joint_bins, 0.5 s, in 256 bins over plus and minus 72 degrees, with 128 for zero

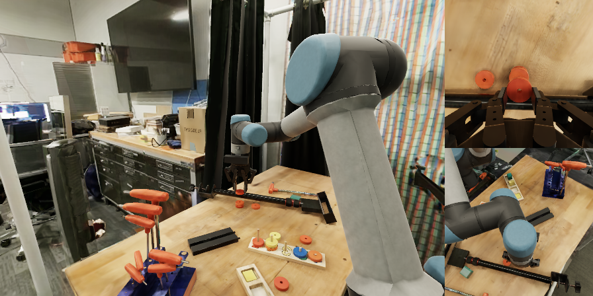R joints -209 -63 90 -117 -90 -146, 629 -190 82, 0 0 -100, 89 46 0, 33. Camera 84 462 465, 68 -69 -24, -71 -70 -2

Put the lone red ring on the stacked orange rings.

128 128 129 126 128 128 1
